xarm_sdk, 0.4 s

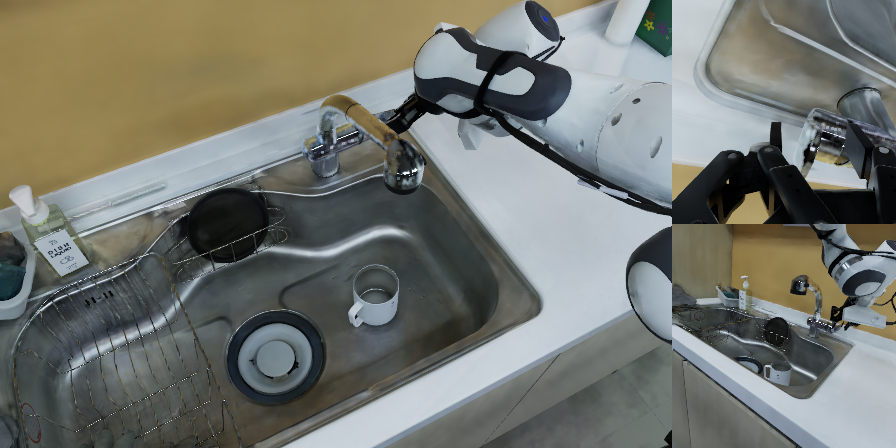R 849 -56 79, 48 32 -82, -48 87 6, 50. Camera 239 391 815, 51 -27 -82, -48 -88 0
arm.set_servo_cartesian([849.4, -55.6, 78.7, 175.8, 34.9, -153.6])
arm.set_gripper_position(482)

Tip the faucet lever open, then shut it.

arm.set_servo_cartesian([840.5, -44.5, 80.1, 176.0, 34.7, -153.2])
arm.set_gripper_position(479)
